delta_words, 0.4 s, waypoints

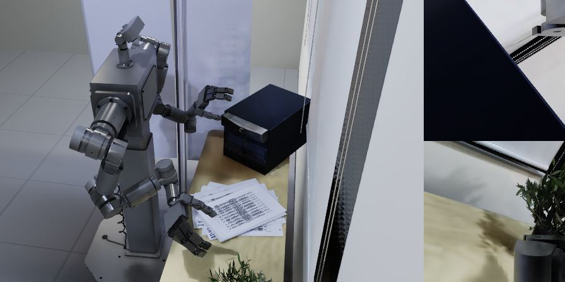R -20 1154 1138, 92 38 -10, 21 -27 94, 124, tips -60 -28 152, -103 -170 146, -78 -190 142, -6 -90 64. L 64 1135 1963, 88 43 -20, 41 -90 -14, 129, tips -62 47 147, -95 192 126, -74 219 119, -11 105 32. Camera 1374, 0 56 83, 100 0 0

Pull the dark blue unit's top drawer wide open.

R right 1 up 1 near 2 tipaway 0t500500500 L left 57 up 2 near 101 tipaway 7 cw 27 tipleft 11t500500500i500500500r500500500
